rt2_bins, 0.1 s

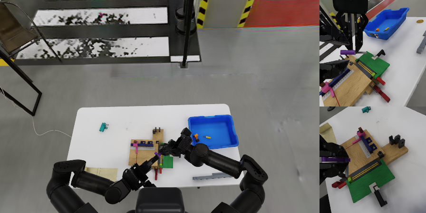R 397 -13 164, 9 47 -88, -55 -71 -44, 10. L 345 27 210, 59 -40 -70, -33 67 -67, 36. Camera 55 -30 1339, 49 2 -87, 1 -100 -2

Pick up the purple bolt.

0 128 128 128 128 128 128 255 130 127 126 128 128 128 164
